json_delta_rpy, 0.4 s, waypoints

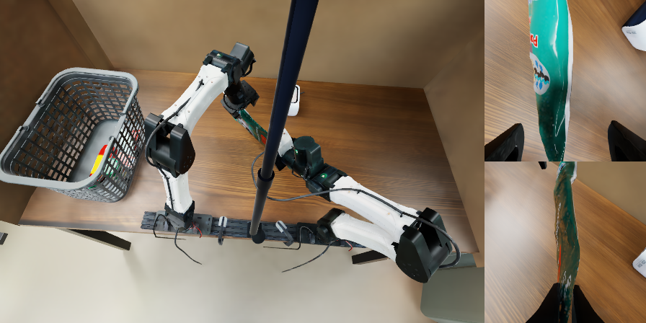R 258 -37 188, 73 54 -42, 67 -71 24, 10. L 354 62 236, 23 -28 -93, 62 -70 36, 60. Camera -188 46 881, 47 2 -88, 8 -100 2

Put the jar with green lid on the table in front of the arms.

{"right": {"position": {"x": 4.7, "y": 1.3, "z": 17.8}, "rotation": {"roll": 2.0, "pitch": -2.4, "yaw": -0.7}, "grip": 0.00}, "left": {"position": {"x": -10.9, "y": 21.0, "z": 45.3}, "rotation": {"roll": 0.6, "pitch": -1.3, "yaw": -1.4}, "grip": 0.59}}
